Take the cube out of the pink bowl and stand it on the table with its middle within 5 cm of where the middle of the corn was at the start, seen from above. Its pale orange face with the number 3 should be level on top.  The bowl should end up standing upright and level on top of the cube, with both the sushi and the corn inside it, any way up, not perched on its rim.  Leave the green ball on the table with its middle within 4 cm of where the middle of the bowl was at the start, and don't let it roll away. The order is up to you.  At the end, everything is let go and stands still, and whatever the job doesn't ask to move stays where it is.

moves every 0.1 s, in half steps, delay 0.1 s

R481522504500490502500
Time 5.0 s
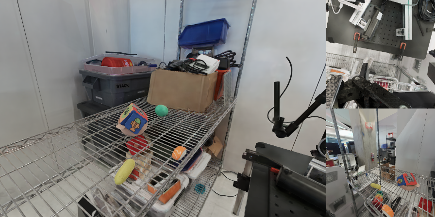C521 R559458322513597478465484408089e639395258

R463544508502478504500
R432580514501462506500
R409608518503448508500
R397626520503440508500
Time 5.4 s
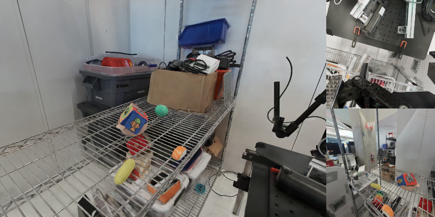C521 R553464323512597480476484404089e637395261

R395632522503436508500
R394632526503436508500
R396630528503434508500
R396628530505434509500
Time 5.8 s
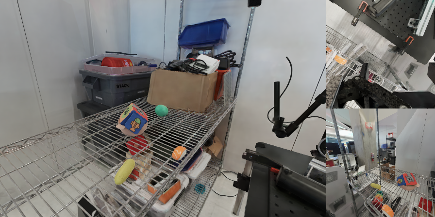C521 R535486325512598486511484402089e624392269

R396626530505434509500
R394626530505434509500
R392626532503434510500
R387626533503434510500
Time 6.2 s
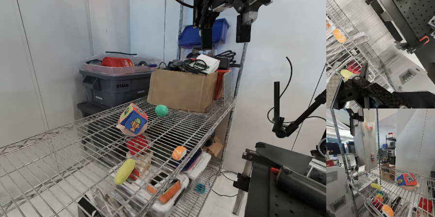C521 R522503327511599491539487409089e610393275

R383624535503436510500
R378624532503436510500
R374624528501436510500
R370626525501436512500
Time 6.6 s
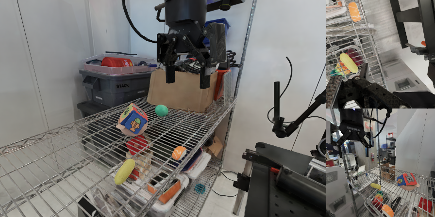C521 R508522331509600496567491426089e592397281

R370628525499436512500
R370628527499436512500
R370628529499436512500
R386608529499446512500
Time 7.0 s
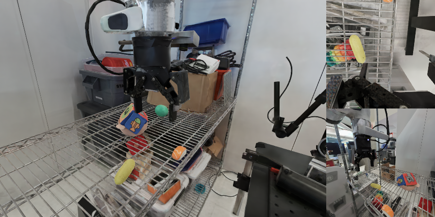C521 R492541334505600500587495452089e575407287

R402590527499458510500
R431552520499474508500
R454522515499486506500
R469502510499492506500
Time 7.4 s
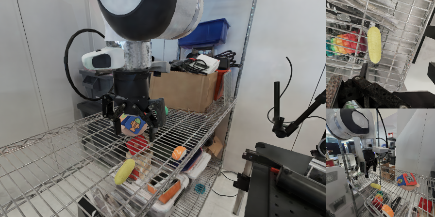C521 R482555336503600501595498470089e564417292

R477492507497496506500
R483492506498496504500
R485494504
R490496503
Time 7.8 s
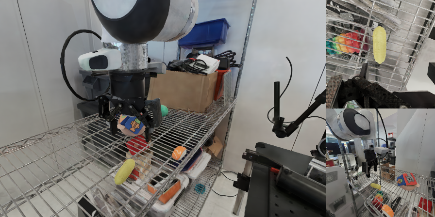C521 R479555337501600501596499472089e563418293

R494500501
R496502498
hold
hold
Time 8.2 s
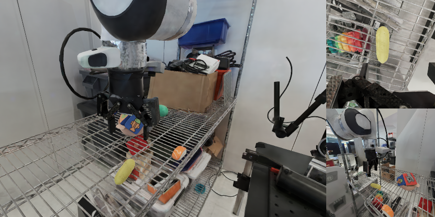C521 R478555338500600500596500473089e563418294

hold
hold
hold
hold
hold
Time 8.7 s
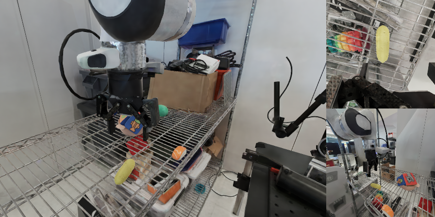C521 R478555337500600500596500473089e562419294

R496522504500500500465
R489546505500500500465
R481582510500500500469
R470612515502500502479
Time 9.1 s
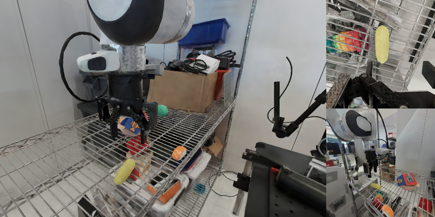C521 R478558337502600499596498473066e560422295

R466624516502500504488
R466624514
R472602513
R477580511
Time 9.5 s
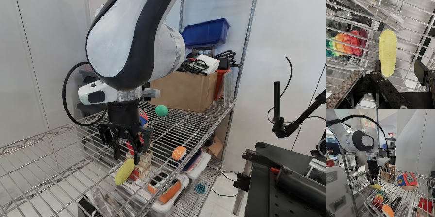C521 R476574338502600499596498473054e554431298

R481552510
R483532508
R485516506
R487508505
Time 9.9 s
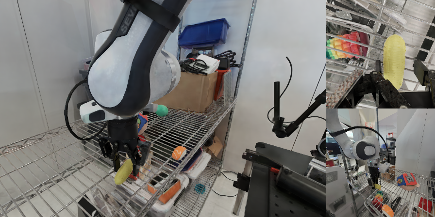C521 R475582339502600499596498473054e551437300

R488504503
R490502503
R492502503504498504460
R494502501504498504460
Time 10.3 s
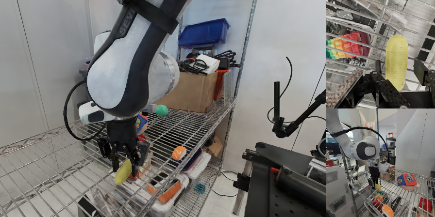C521 R474582339501600499596498473051e551438300

R498502502502498502460
R502502500502500502460
R504500498502500500470
R506500499500500500473
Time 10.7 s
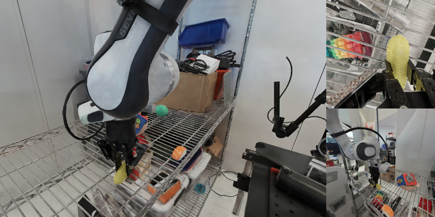C521 R473583339500600500596500473027e551438300

R506480499500500500473
R506460501500500500473
R487452541500514500490
R471448579500526500490
R452458621500542498490
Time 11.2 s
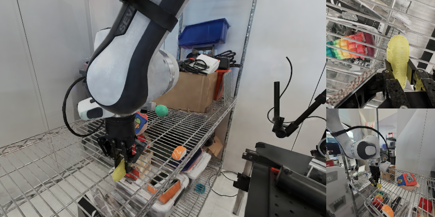C521 R472580342499600500596501471027e551438301

R438474650500552496490
R435494642500550496490
R438512620500544496490
R453518573500528496490
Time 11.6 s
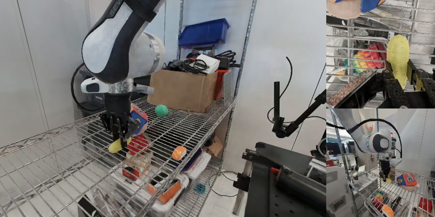C521 R465574361499600500587501451027e551444306

R465518538500516496490
R478510514500510496490
R485502504500506496490
R492496503500506496490
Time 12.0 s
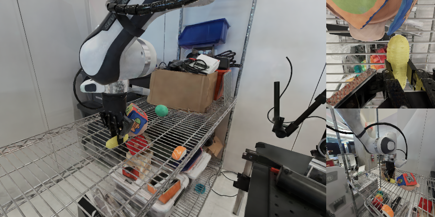C521 R461577368499600499583501444027e549454309

R496494502500504496490
R498494500
hold
hold
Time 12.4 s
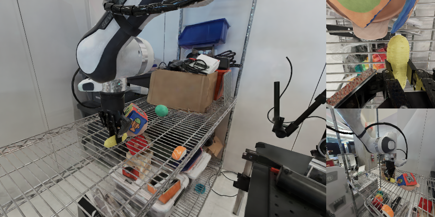C521 R460576368500600499582500443027e549455309

R504502500
R504502502
hold
hold
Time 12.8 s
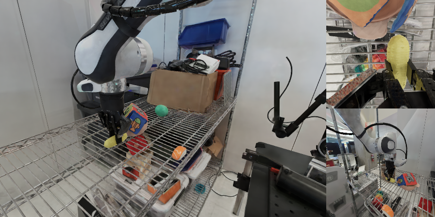C521 R460576368500600500582499442027e548456309

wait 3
R498510500
R494522501
R494532503
R494538503
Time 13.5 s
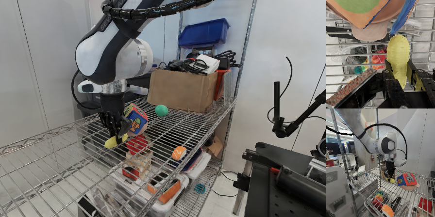C521 R460577368501600500582499442027e548457309

R494534503
R493526505
R491514505
R491506505
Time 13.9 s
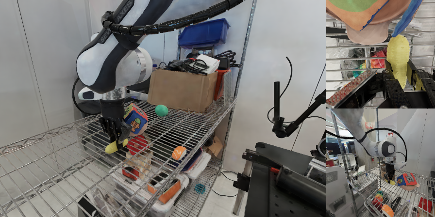C521 R460582368501600500582499443027e548460309

R494502503502502502523
R498502502502502502523
R502502500502500502523
R502502498502500502515
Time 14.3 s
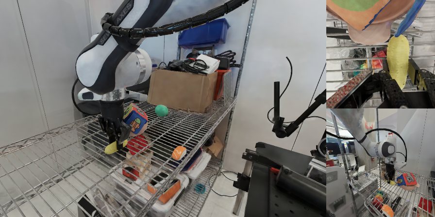C521 R460582368501600500582499442039e548461309

R504482498502500502506
R504460498
R506414499500512502539
R508372501500522502539
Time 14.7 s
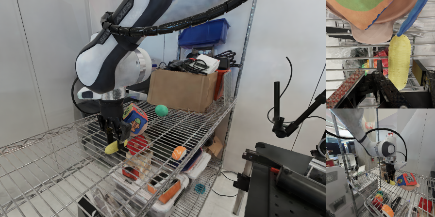C521 R459580369500600500581500442051e548460309

R516340504498540504536
R526322505496552504527
R535344526496560504518
R543372547496562504508
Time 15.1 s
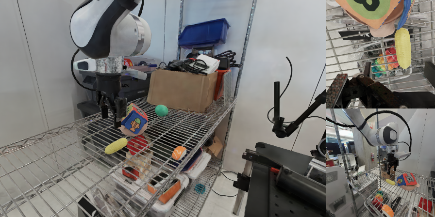C521 R456560373496600501569504427085e550450309

R546422586496564504500
R547462616495566506500
R537488619495556506500
R524502609496546504500
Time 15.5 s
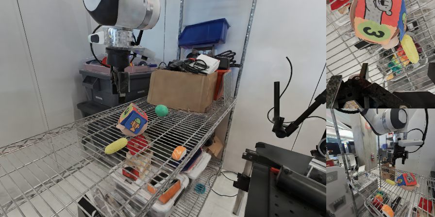C521 R462545389492600502538505408089e554445312

R508510569498528502500
R496512536500516500500
R491510511500506500500
R492506501
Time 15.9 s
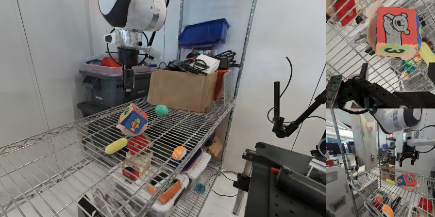C521 R464546398491600502528504404089e555451316

R496502500
hold
hold
hold
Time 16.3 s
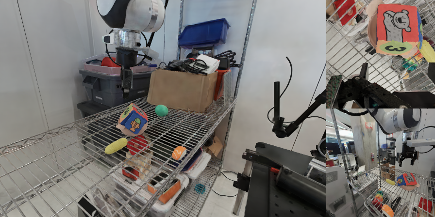C521 R463546397491600502527504404089e555453317

hold
R504502502
R504500502
hold
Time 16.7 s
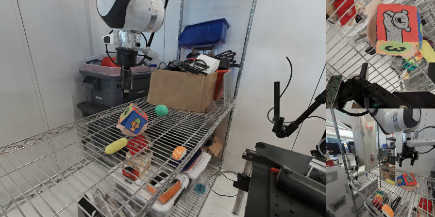C521 R463546398491600502527504404089e555453317

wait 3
R496516498
R493534495498502498500
R487560492
R483582492
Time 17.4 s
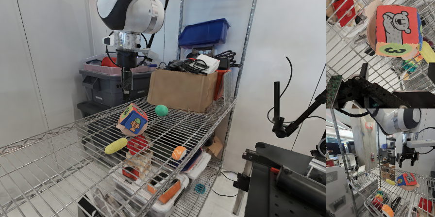C521 R463548397492600501526503404089e554455317

R480588496
R480586500
R483568504
R487550509
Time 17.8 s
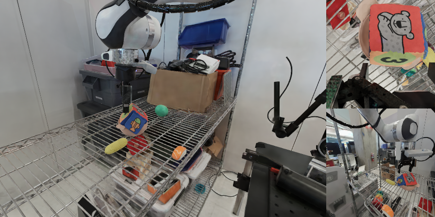C521 R463561396495600500526501404089e553463318

R493536511501502506500
R498526514501502506500
R500520514501502506500
R501518512501502506500
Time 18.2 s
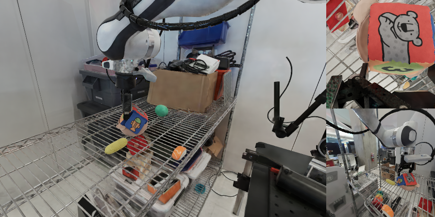C521 R463567396495600501526502403089e553468318

R497514508
R494508503
R494504501499500506460
R494502501499500506460
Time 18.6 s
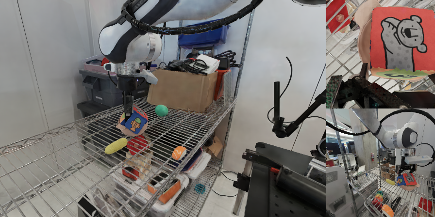C521 R464568397495600501526502403087e553468319

R494502499499500506460
R496502500499500506460
R498502498500500504460
R502502496500498502460
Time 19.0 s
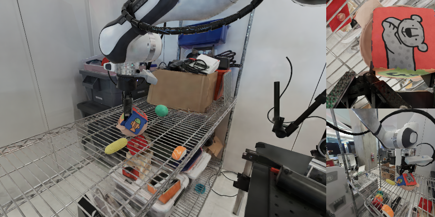C521 R463568397493600501525503403068e553468319

R505488494498498502460
R505474493
R507440493
R507408493
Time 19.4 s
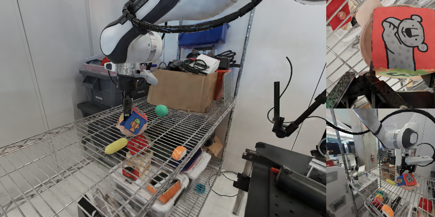C521 R463567398492600501525503403068e553466319

R509372473493490507490
R514350451486480515490
R525370404477470526490
R535398367472464533490
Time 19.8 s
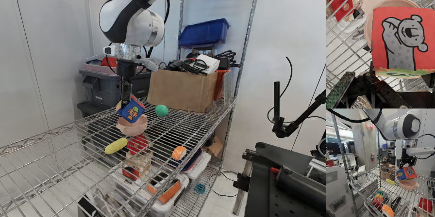C521 R460550395483599497531502405068e557452318

R549440333470460537490
R560472308468458537490
R570492295470456535490
R572496297472458537490
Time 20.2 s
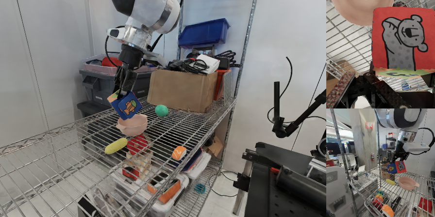C521 R462543371465590475550495414068e566433317

R566502314474458537490
R560508332475458539490
R549548371475460541490
R537584404475460543490
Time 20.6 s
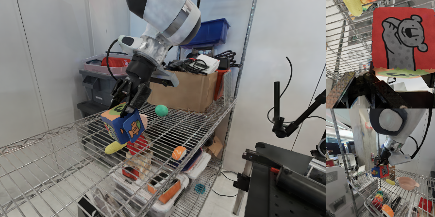C521 R468547344456577454568495427068e574427319

R523598440478466538490
R508598465480472534490
R493562487485482524490
R482526502490490517490
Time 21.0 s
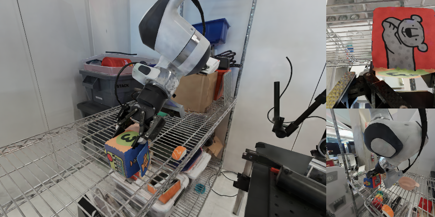C521 R474560334454567441578499437068e576432326

R477498511493494511490
R476484513495496507490
R480482514497498506490
R486488513497498506490
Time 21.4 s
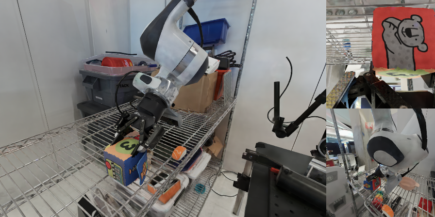C521 R473563334452563439580501439068e576437329

R491494511
R495500507
R499504506
R502506502
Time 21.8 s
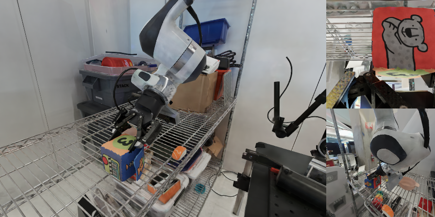C521 R471561335451561438580502440068e576438329

R502504500
hold
hold
hold
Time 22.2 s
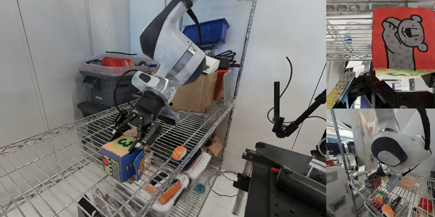C521 R471562335451561438580502440068e575440330

hold
R498510504
R493520507498500500490
R491530507
R489540507
R490538503
R492532501
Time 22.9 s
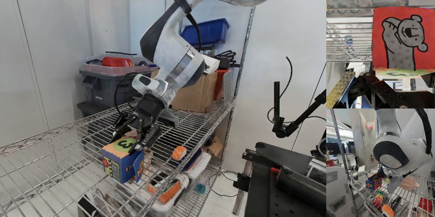C521 R471565336451560437580502439068e575442331

R494522501
R494514501
R498508500502498498521
R500506498502498498521
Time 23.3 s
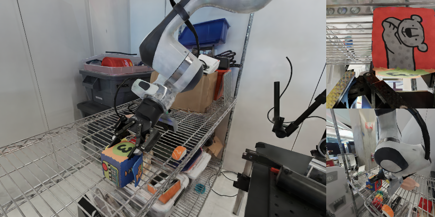C521 R470567336451560437579502439068e574444331

R504506496502498498521
R506506497502498498514
R506494497502498498505
R506482497
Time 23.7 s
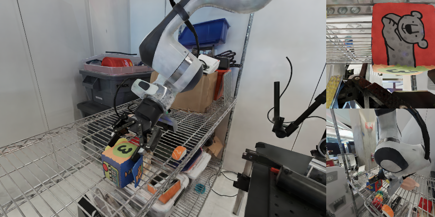C521 R470567336451560437580502439089e574444331

R510454503
R513424508
R506420533516500486465
R502428553531500473465
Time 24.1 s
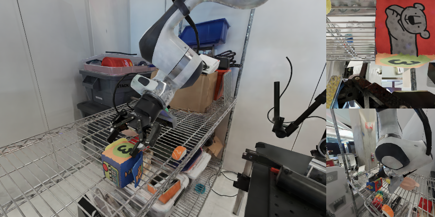C521 R469561339450560437580504440086e574441329

R494456572547498457468
R480478582562498449479
R465494595571500444488
R456502600573500444500
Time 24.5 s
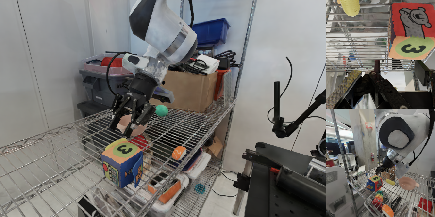C521 R468555348463578450581501442055e570435323

R458520602575500446500
R460538604574502448500
R466554589563502457500
R472564571552502464500
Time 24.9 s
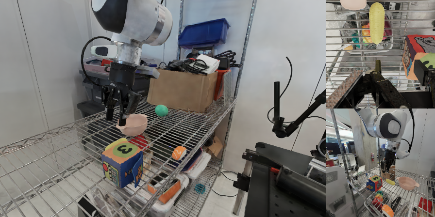C521 R463556361488597481583500444054e558437311

R480554552533502478500
R487536539520504486500
R494518532511504493500
R499506526509504495500
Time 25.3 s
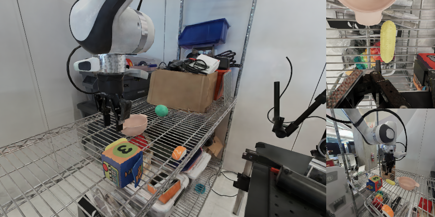C521 R460562365499600496583499444054e551445307

R500504520508504497500
R498504514506504497500
R499508508504504498500
R498508504
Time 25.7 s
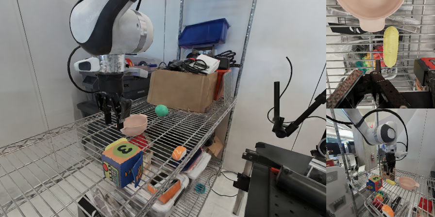C521 R460562368500600499582499443054e550447307

R498506502
hold
hold
hold
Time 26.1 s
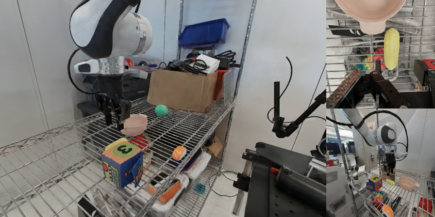C521 R460563369501600500582499442054e550448307

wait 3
R500524498
R498550500
R498580502
R495600506
R493596507
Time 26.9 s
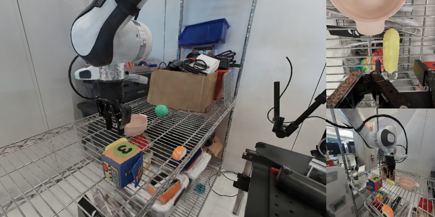C521 R460569368501600499582499443054e549451308

R491582509
R489556509
R489534511
R489516509
